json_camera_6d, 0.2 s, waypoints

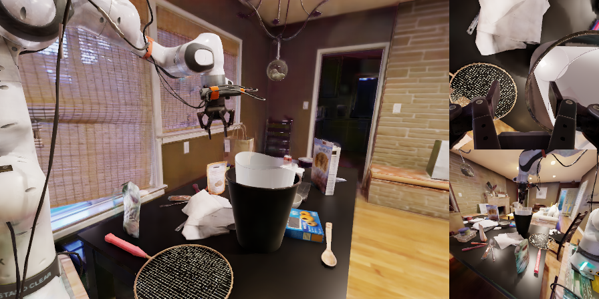R -26 -52 834, 8 96 28, 97 -13 18, 58. Camera 532, 1 -98 -21
{"arm": {"position": [-0.026, -0.052, 0.834], "rotation": [-0.213, -0.254, 0.944, 0.974, -0.131, 0.184], "gripper": 0.058}}

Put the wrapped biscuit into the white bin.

{"arm": {"position": [-0.026, -0.041, 0.857], "rotation": [-0.125, -0.244, 0.962, 0.988, -0.119, 0.098], "gripper": 0.058}}
